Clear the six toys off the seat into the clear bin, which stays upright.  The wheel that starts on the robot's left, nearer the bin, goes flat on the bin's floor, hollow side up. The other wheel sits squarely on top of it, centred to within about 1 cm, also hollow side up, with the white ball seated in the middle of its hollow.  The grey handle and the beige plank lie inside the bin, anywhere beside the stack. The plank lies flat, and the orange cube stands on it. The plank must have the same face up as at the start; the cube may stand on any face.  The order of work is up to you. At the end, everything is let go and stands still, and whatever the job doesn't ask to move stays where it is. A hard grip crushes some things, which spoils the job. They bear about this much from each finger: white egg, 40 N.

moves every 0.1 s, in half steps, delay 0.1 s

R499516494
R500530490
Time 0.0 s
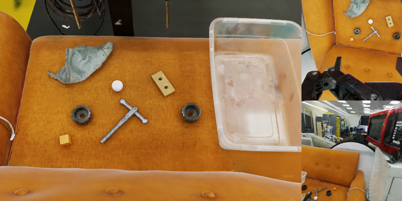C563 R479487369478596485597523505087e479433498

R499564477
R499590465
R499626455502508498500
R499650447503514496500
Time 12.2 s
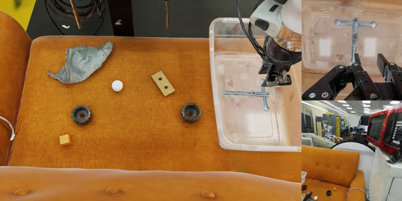C563 R573629333511599506503506400040e523474379

R327444466506470483522
R328474460504470482540
R335494458502470482532
R356528464502472482527
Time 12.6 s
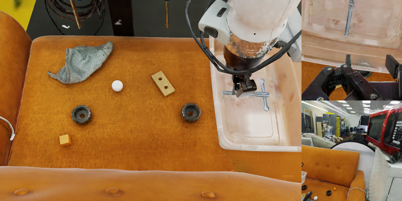C563 R545624324516598510515508401069e502467371

R378558469502472482518
R422602484504476482509
R459636490503478484500
R500646498503480486500
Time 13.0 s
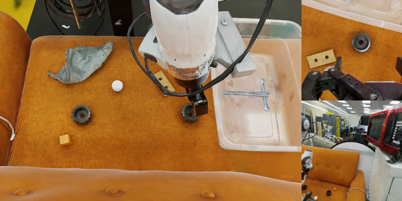C563 R526633321520597514526508404087e487474365

R526642501501484486500
R537612499500488490500
R534584493498492491500
R523550486497494493500
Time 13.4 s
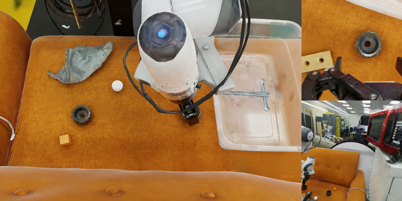C563 R528651323523596517531509405087e485489362

R517526485497494495500
R513512488497496495500
R510506492499496496500
R509504496498494498500
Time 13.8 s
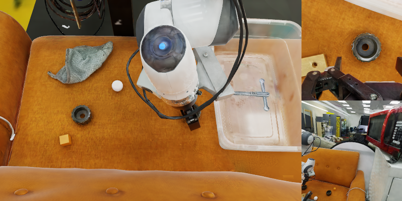C563 R529654321524596516531508405087e485493362

R509506498498494498500
R506506499
R504506501
R502504502
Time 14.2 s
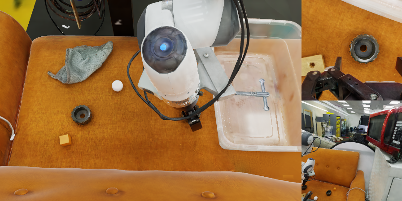C563 R529654321525596516533507406087e485494362

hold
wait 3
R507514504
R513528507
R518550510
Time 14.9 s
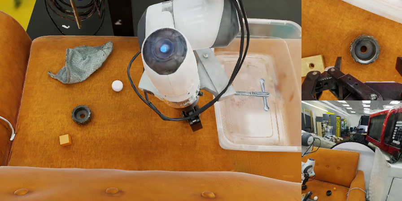C563 R530655322525596516534507406087e486496362

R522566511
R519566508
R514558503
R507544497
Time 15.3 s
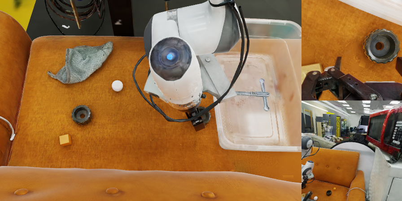C563 R533663324525595517535507406087e487502363

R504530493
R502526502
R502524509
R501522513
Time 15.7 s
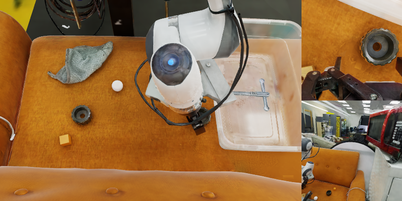C563 R534666323525595516534507406087e488506363

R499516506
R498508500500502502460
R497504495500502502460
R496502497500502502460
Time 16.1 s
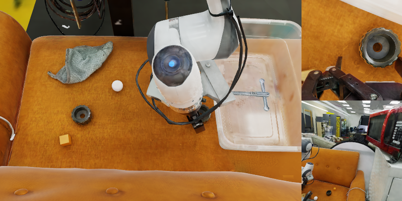C563 R534667324525595516534507406070e489507363

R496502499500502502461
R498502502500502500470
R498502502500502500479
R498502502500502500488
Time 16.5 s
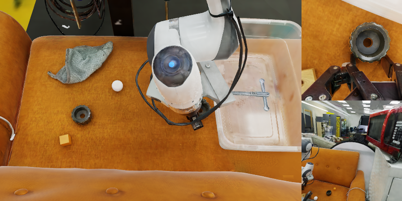C563 R534667323525595516534507406047e489507363

R498502502500502500489
R498500502500502500540
R498500502500500500540
R498498502500500500540
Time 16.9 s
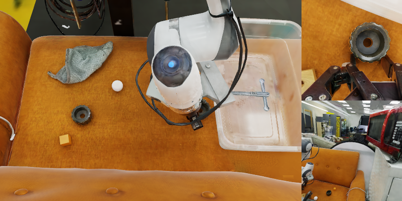C563 R534667324525595516533507406056e489507363

R500496500500500500530
R499482496498500500521
R495468495498500500512
R489440492
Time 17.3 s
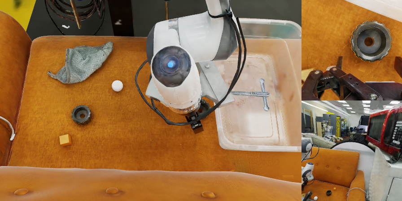C563 R533667323525596516533507406087e488506363

R482412490500502498500
R480390498502522488500
R480380508506540479500
R485392523507544475500
